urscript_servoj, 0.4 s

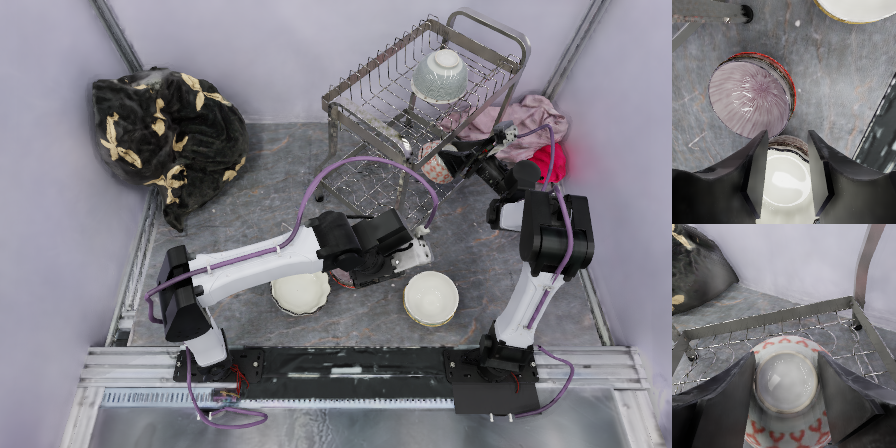R joints -10 114 51 76 -49 22, 487 -247 181, 74 65 17, 67 -72 -20, 51. L joints -69 97 91 -59 -7 13, 163 -32 177, 26 -35 -90, -96 -21 -19, 31. Camera -170 9 954, 50 3 -87, 1 -100 -3
servoj([-0.1725, 1.9890, 0.8924, 1.3333, -0.8570, 0.3791]) # right
rq_move(109) # right
servoj([-1.1968, 1.7008, 1.5839, -1.0210, -0.1261, 0.2210]) # left
rq_move(165) # left

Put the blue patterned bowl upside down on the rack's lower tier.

servoj([-0.1473, 2.1032, 1.0024, 1.3379, -0.8119, 0.2577]) # right
rq_move(226) # right
servoj([-1.1704, 1.7554, 1.6296, -1.1160, -0.0920, 0.2499]) # left
rq_move(162) # left
